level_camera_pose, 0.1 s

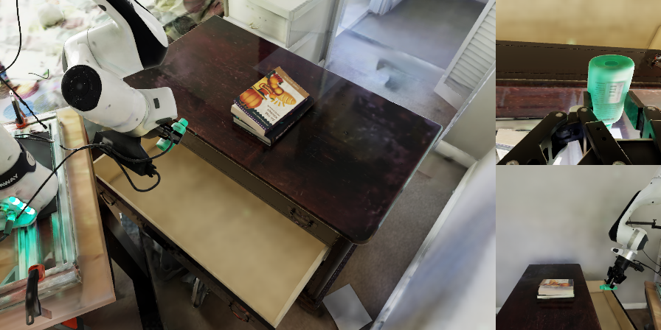R -196 667 552, 18 88 45, -86 -8 51, 38. Camera 771, 0 83 56, 100 0 0
R451667388518588545414492551038

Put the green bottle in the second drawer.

R453678382524588542421492560000
